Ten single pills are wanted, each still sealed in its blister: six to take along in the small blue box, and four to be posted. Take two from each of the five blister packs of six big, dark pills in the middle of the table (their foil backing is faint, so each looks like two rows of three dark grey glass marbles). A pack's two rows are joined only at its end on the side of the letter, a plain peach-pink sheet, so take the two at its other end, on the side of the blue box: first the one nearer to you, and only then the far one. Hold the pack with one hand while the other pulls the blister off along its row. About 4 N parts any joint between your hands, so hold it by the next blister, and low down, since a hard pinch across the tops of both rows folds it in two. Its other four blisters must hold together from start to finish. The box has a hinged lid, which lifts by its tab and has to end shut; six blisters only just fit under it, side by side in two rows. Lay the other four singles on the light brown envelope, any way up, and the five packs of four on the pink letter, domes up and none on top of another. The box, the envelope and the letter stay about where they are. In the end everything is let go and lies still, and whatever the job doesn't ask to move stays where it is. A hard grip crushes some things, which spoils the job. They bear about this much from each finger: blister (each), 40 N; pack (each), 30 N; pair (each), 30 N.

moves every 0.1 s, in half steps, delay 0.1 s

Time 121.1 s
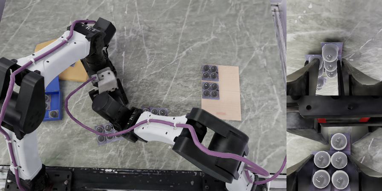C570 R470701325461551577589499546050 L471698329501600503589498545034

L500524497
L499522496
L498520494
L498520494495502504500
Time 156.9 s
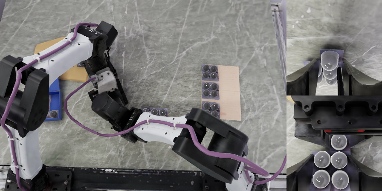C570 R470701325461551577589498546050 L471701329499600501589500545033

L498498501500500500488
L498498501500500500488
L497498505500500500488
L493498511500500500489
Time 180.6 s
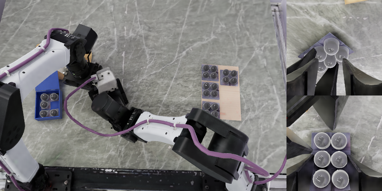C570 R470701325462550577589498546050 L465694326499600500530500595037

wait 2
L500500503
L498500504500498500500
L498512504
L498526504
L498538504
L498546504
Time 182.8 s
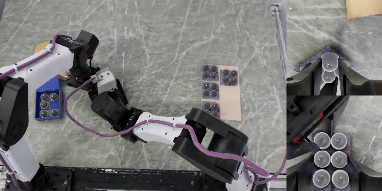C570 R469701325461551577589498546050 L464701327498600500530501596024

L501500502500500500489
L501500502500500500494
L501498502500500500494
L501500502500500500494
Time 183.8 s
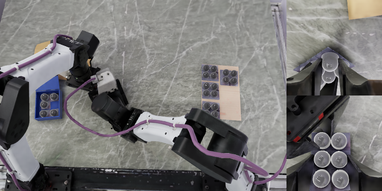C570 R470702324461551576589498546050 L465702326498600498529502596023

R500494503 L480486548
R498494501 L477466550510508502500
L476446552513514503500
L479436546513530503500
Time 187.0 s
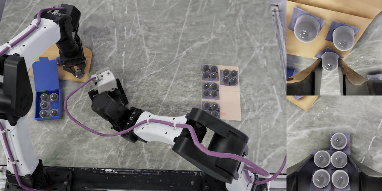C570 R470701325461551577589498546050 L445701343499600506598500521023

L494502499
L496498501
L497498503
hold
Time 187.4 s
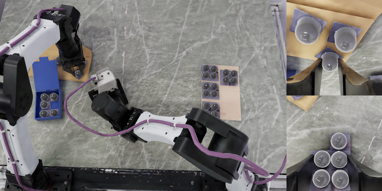C570 R470701325461551577589498546050 L444701343499600506598500520023

hold
hold
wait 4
L500496500500500500514
L500496500500500500510
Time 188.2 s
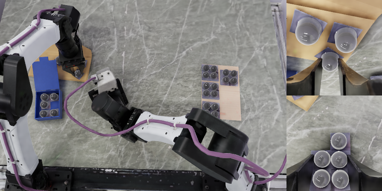C570 R470701325461551577589498546050 L444701343499600507598500519024

L500496500500500500509
hold
L501496502
L503496503
L503484503
L503470503
L503450503
L502428506
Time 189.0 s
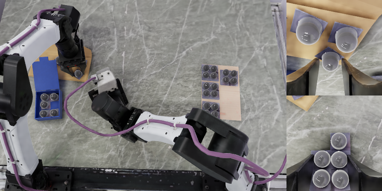C570 R470701325461551577589498546050 L444701342499600506598500519034

L527404501503490497500
L550392492502482496500
L573404472499476496500
L592424457496472495500
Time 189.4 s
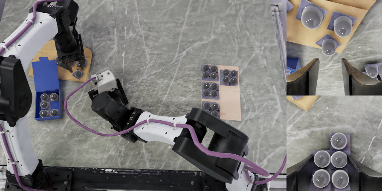C570 R470701325461551577589498546050 L446692343499600506597500523034

L594446447495472497500
L592460444492468496500
L588466447493466495500
L585468449495466494500
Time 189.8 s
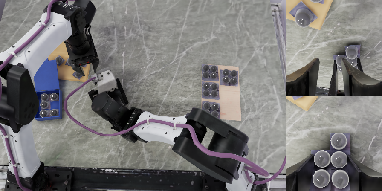C570 R470701325461551577589498546050 L458688337497600502595502532034

L566470463498474494500
L551488468499480493500
L537504472498484494500
L534516472498488494500
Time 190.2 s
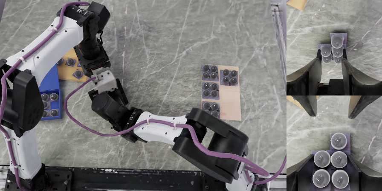C570 R470701325461551577589498546050 L466687332497600501591502541034

L535514479501492494500
L531512487502494493500
L526510494502494493500
L520508496502494493500
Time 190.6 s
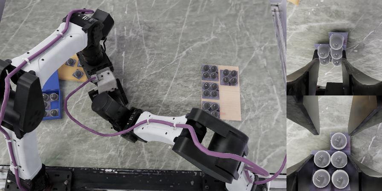C570 R470701325461551577589498546050 L468691330496600500590503543034

L517506496502496493500
L518510493501498494500
L516510492
L518512493
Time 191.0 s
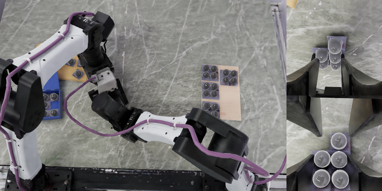C570 R470701325461551577589498546050 L469693330497600501590502544034

L515510493
L516506492
L516502492
L516500492
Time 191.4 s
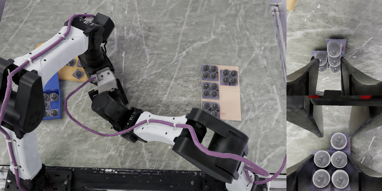C570 R470701325461551577589498546050 L469694330497600502590501544034

L515500490
L515500490
L514500491
L511500491
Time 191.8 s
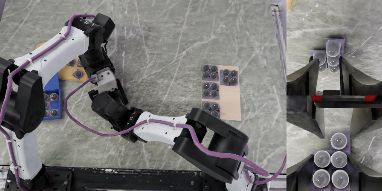C570 R470701325461551577589498546050 L470694330498600502590501544034

L506500495
hold
hold
hold
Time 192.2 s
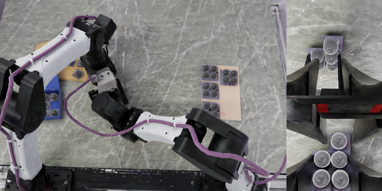C570 R470701325461551577589498546050 L471694329499600501589500545034

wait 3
L498510501
L498518501
L498526501
L498526501
L501526504
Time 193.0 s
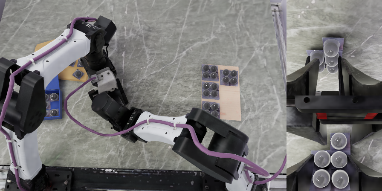C570 R470701325461551577589498546050 L471696329499600501589500545034

L501528504
L500530503
L498530501
L497530500
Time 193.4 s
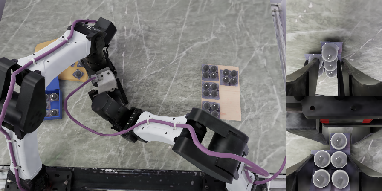C570 R470701325461551577589498546050 L471698329500600502589499545034

L497526500
L496524498
L496522498
L496522498
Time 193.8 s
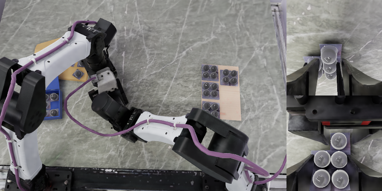C570 R470701325461551577589498546050 L471699330501600503589498545034

L495522497
L496522495
L496520495
L497514497
L497506500
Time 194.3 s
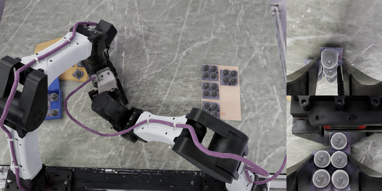C570 R470701325461551577589498546050 L471701329500600501589500545034

hold
hold
hold
L498498501500500500494
L498498501500500500494
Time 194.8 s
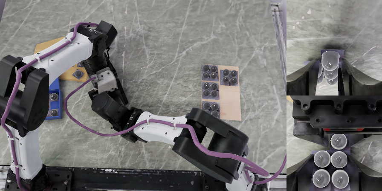C570 R470701325461551577589498546050 L471701329499600501589500545033

L498498501500500500488
L500498503500500500488
L498498507500500500488
L493498511500500500489
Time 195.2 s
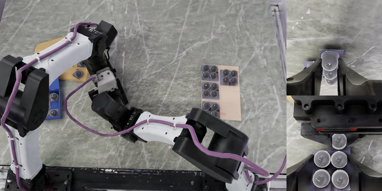C570 R470701325461551577589498546050 L471701329500600501589500545023

L490498519500500500494
L489496525500500500494
L484494534500500500494
L479490544504500502504
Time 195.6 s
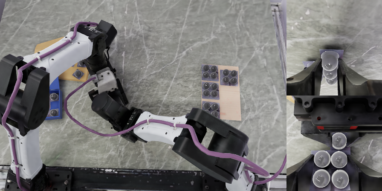C570 R470701325461551577589498546050 L471702329501600499589500545023

L465468542505500503500
L452446540508500504500
R502490496 L435432525511506501500
R503474495 L426426499510514499500
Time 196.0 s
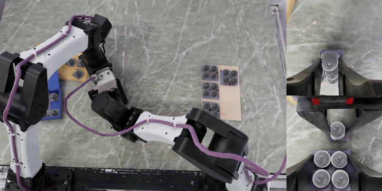C570 R469701325461551577589498546050 L467700333501600498589500546023

R505462493 L425416482512520498500
R520442493498502501500 L421418467513526497500
R536430493500506503500 L417428460512528495500
R549428493500508500500 L415442454510532494500
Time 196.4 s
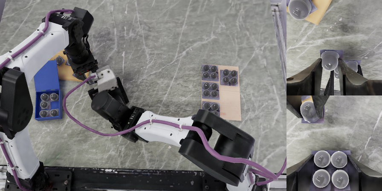C570 R470695324461551577589498546050 L457691332503600502591496540023

R573450491497512497500 L416454453509532492500
R596480493495516494500 L417458454511534491500
R614504496492518491500 L423460455512534490500
R621514501492520491500 L424466456514534488500
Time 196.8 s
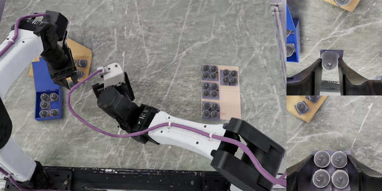C570 R477683324462547580590500543050 L442686324505600503595494530023

R616510502492520494500 L426472455514536488500
R611506501495520497500 L426480455514536488500
R608508501494520499500 L442498465514530491500
R609512500493520498500 L458512475512522493500
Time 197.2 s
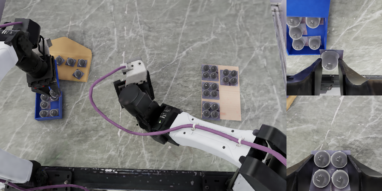C570 R493681325470548582594498535050 L429683316510599505598489518023

R608516498493520498500 L470524483510516494500
R608518498493520498500 L486526496512512495500
R607520497493518498500 L494520505512508495500
R605522495492518496500 L500514513513506497500
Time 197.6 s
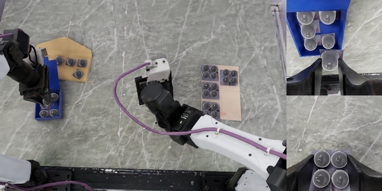C570 R509679326478548585597499526050 L424688311512599503598488512023

R603524495492516496500 L503512516513504497500
R601526493492514496500 L502514512510504497500
R600528492491512495500 L502514509509502498500
R599530490491510495500 L504508507507502496500
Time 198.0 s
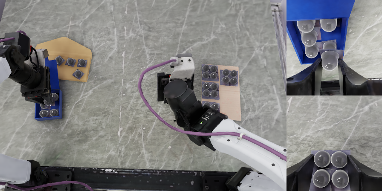C570 R525677328487547588599500514050 L424691312512599506599487510023

R596530490491510495500 L502504506507502496500
R593532490488508495500 L504500507506502498500
R592534488488508495500 L502500506505502496500
R590536490488506495500 L504498505
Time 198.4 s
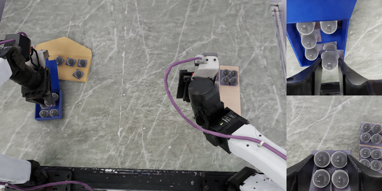C570 R541676329496546589600501504050 L424692312512599507599487510023

R588538486488506495500 L504498505
R586540488486506496500 L503498503
R585540489487504497500
R583540490487504497500
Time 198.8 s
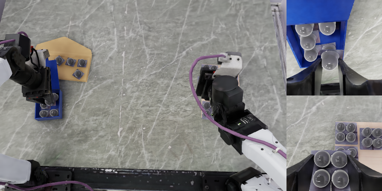C570 R557676330505546589600500494050 L424692312513599507599486509023

R582542489489500499500
R576540491490496501500
R570540493490492501500
R541532497494488502500
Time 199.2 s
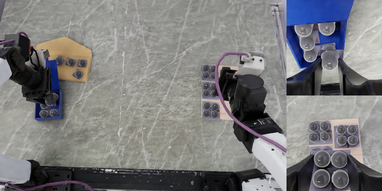C570 R573679329513549586599498486050 L424692312514599508598485509023

R524536501497486503500
R513544500497484503500
R516552500497486503500
R514548498497488503500
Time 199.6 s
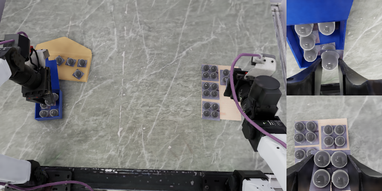C570 R581682329513550586599498487050 L424692313514599508598485509023

R501542502498488501500
R491538502500488503500
R488538502500490503500
R489538499498492504500
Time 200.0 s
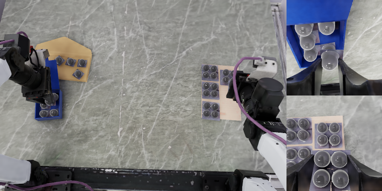C570 R583686329511550586599498488050 L424692313514599508598485509023

R490536498498494504500
R492534499500494503500
R492538496498494504500
R491534495498494504500
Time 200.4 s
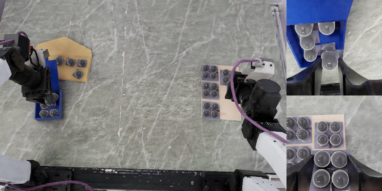C570 R583688329511550586599498489050 L424692313514599508598485509023

R491528495498494504500
R492520496498494504500
R492520496498494504500
R492522494497494503500
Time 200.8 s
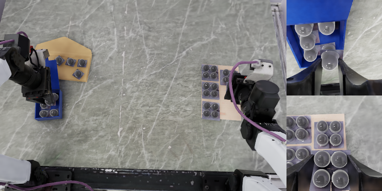C570 R583689330511549586599498489050 L424692313514599508598485509023

R492524494497494503500
R494522492495494504500
R495514497
hold
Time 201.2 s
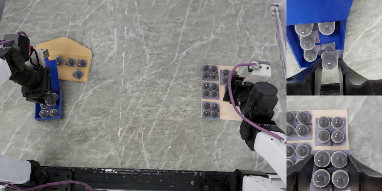C570 R582692329509551585600499491050 L424692313514599508598485509023

hold
hold
hold
hold
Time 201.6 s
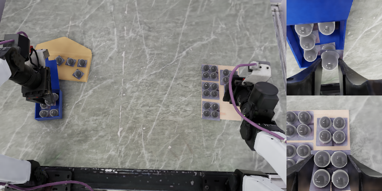C570 R582692329507551586600500492050 L424692313514599508598485509023

R502516499 L500508503
R500530497 L501516504
R500544497 L501524502
R502546499 L501532502
R501530507506502498500 L501536502
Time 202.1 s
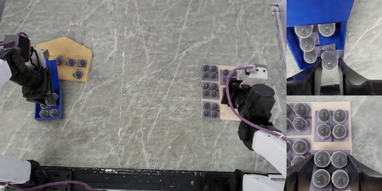C570 R581700327507554584600500492050 L424694312514599509598485509023

R502516512509500498500 L501536504
R502502514512500498500 L499538506
R501502510509500498500 L501538504
R501502504 L501532504
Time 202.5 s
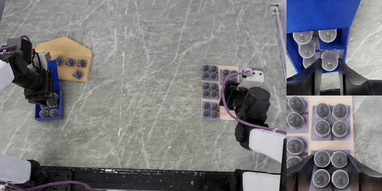C570 R582702328507552585600499492050 L424697312514599509598485509023

L501528504
L499522506
L501520504
R499502498498502501514 L501518502
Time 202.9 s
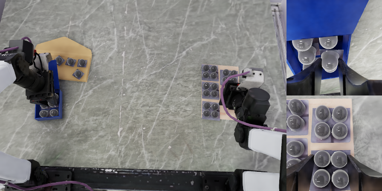C570 R582702329507550586600499492050 L424699313514598510598485509023

R499502498498502501508 L500516500
R499502498498502501506 L500514497
L500514497
L500512497
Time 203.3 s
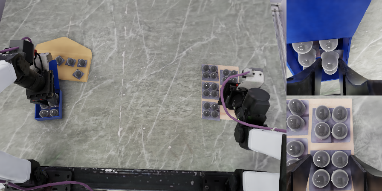C570 R582702329507550586600499492059 L424700313514599509598485509023

L500508497
hold
hold
hold
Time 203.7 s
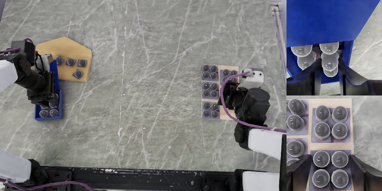C570 R582702329508550586600499492059 L424701313514599508598485509023

R502482499
R502464499
R500432500
R501410507
R501412507
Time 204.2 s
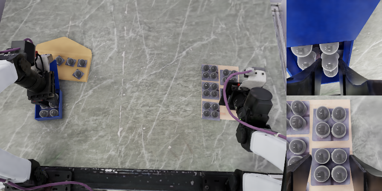C570 R582697328508550586600499491059 L424701313514599508598485509023

R502434499494500499500
R499462490487500500500
R500474487487500500500
R499472493490500501500
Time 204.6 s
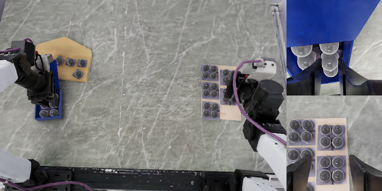C570 R582685329508548587600499491059 L424701313514599508598485509023

R500468497
R501466502
R500468503
R500468503
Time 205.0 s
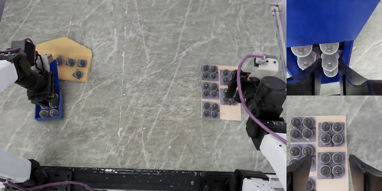C570 R582683328508552585600499491059 L424701313514599508598485509023

R499464506
R501464507
R501468507
R501474507
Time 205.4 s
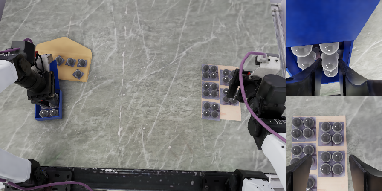C570 R582681328508553585600499491059 L424701313514599508598485509023

R501478507
R501478507
R501476510507500499500
R502476509507500499500
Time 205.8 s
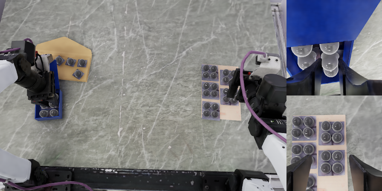C570 R582680328508553585600499491059 L424701313514599508598485509023

R501484507
R501492504
hold
hold
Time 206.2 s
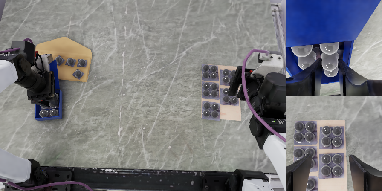C570 R582678329508551586600499491059 L424701313514599508598485509023

hold
L501500502500500500514
L501500502500500500506
L501500502500500500505
